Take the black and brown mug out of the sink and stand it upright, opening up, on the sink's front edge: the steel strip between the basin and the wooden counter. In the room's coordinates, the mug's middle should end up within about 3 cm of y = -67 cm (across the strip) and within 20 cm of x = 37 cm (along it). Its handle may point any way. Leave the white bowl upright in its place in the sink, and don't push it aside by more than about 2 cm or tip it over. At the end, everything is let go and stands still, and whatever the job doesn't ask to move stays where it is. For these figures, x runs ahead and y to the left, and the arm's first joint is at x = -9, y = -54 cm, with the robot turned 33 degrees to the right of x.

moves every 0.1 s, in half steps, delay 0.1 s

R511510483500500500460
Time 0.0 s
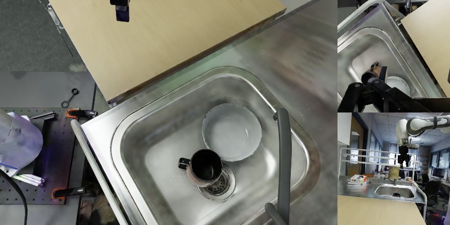C566 R483591347490598482504519598088e379522316

R522520466501500498460
R544540436502500497460
R563554410502498497467
R577570385502498497477
R583578375504496498486
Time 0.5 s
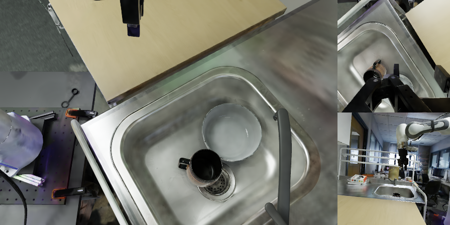C566 R490597338492598483505517598046e382522315

R584584374505496496500
R584586374503496495500
R582590377503496495500
R582592381503496495500
R581596383502496497500
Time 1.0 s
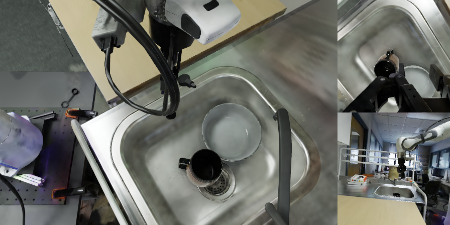C566 R506614315494599487506514599042e393522313

R580600385502496497500
R579606389502494497500
R577610393503494495500
R575618399503494495500
R573624402502496497500
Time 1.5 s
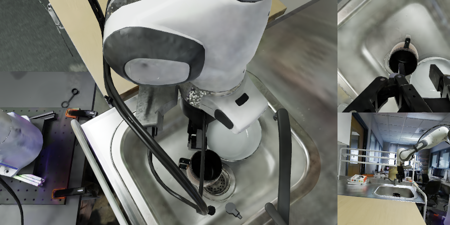C566 R519636294498599490505510599042e411524308

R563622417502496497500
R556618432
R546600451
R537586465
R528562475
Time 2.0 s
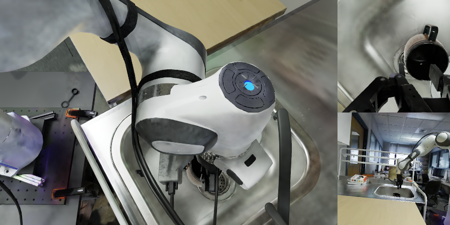C566 R526658284498600492506508599042e425529304

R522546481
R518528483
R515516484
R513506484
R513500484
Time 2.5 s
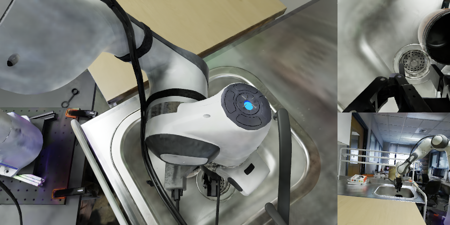C566 R527663284498600492505508600042e430532303

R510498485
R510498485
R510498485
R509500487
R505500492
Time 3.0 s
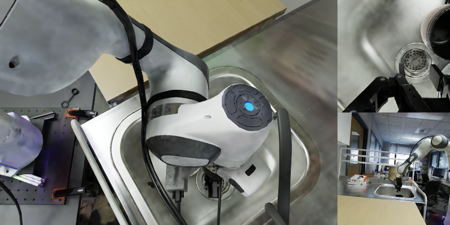C566 R528663282499600491504509599042e431532302

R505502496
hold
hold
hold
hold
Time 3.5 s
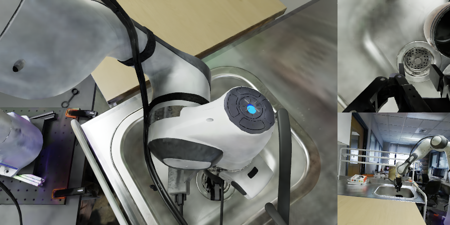C566 R528663282499600491504509599042e430532302

hold
R473500516
R448500528
R423500541
R408496550
R420488543
R442492531
R462498518
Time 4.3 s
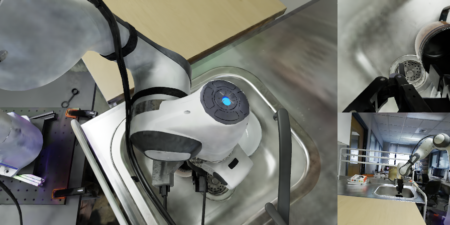C566 R519665287498600491501509600042e427530303

R474516511
R480528509
R483528508
R487532508
R491530506
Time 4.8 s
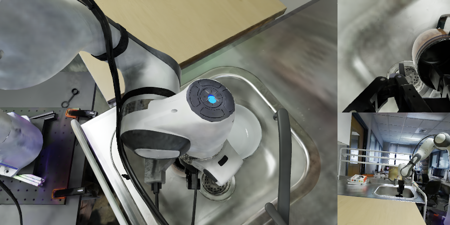C566 R517669288499600491501509600042e426530304

R491528506
R492526505
R491524503
R491522503498506499500
R491518503498506499500
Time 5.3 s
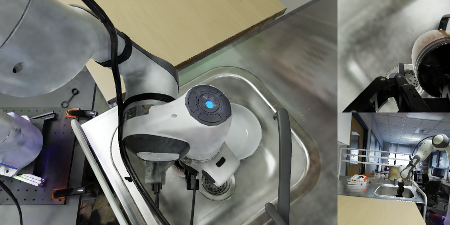C566 R517673288499600491501509600042e429531303

R491514503498506499492
R491510503498506499492
R490506501498506499460
R490504501498506499466
R489502502500506500469
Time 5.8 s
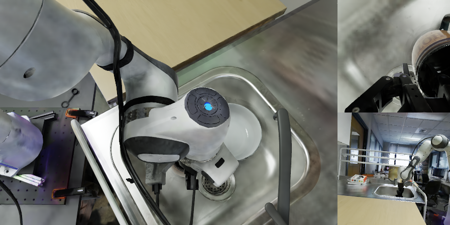C566 R517675288500600491501509600021e430532303

R489502502500506500479
R491502503500506500489
R491502503500506500491
R491502503500504500491
R491502503500504500491
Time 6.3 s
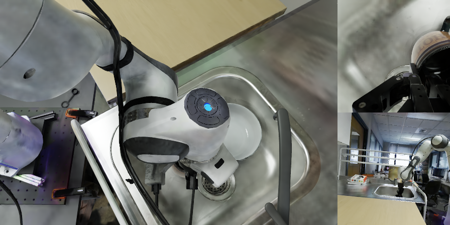C566 R517675288499600491502509600009e430532303

R491502503
R491502503
R492502505
R492502505
R495486504
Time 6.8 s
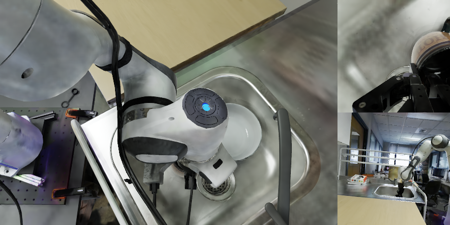C566 R516675288500600491504509600009e430532303

R495472504
R495434504
R495396504
R493350507
R491316513
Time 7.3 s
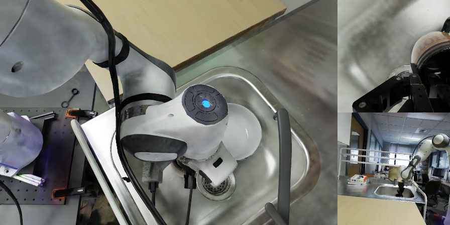C566 R516669288500599490505510599009e424529304

R480302535
R470302554
R449322582504494500491
R436342602504494500491
R419376621503496502491
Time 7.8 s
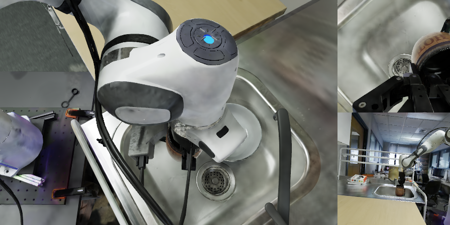C566 R511637298500599489505511599009e403523310

R407404633
R405440629
R408464619
R424490596
R436504577
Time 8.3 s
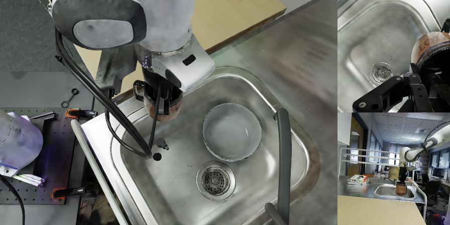C566 R496632320499599489504511599009e388521314

R457514551
R475518534
R493512522505500496491
R502508516505500496491
R506500513505500496491
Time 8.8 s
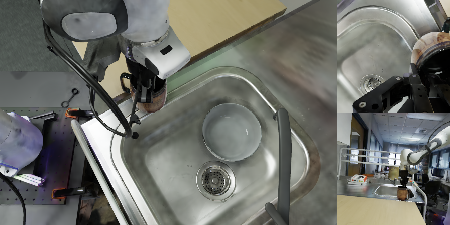C566 R491638324498599488504512599009e385522314

R507498514
R506500513
R506502513
R504504512
R504506512
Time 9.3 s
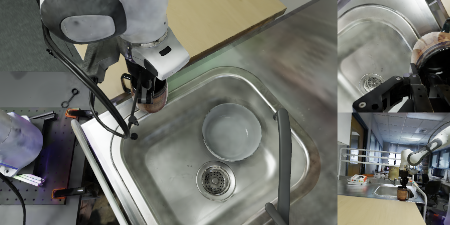C566 R491638324499599489504511599009e385522314

R504506512
R504506512
R501506513
R501506513
R502506511
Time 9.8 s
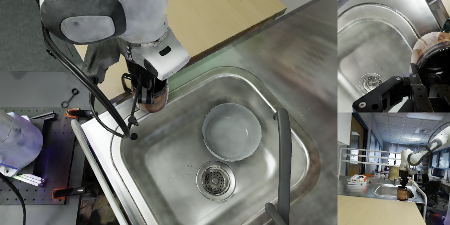C566 R492638325500599489504511599009e385522314

R502506508
R500504507
R500504507
R501504506502498501540
R501504506502498501540
